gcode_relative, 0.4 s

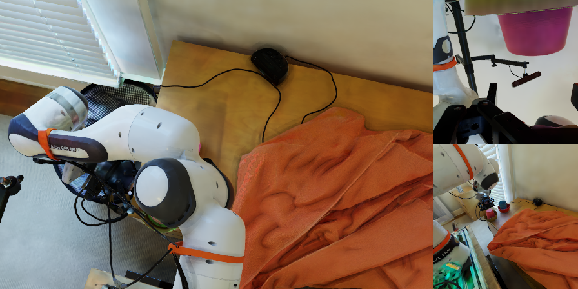R 299 186 128, -31 -95 6, 95 -30 12, 79. Camera 196 6 1338, 22 7 -97, 30 -95 0

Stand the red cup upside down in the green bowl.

G91 G1 X0.1 Y-0.4 Z0.1 A0.0 B0.0 C0.0 S80.2
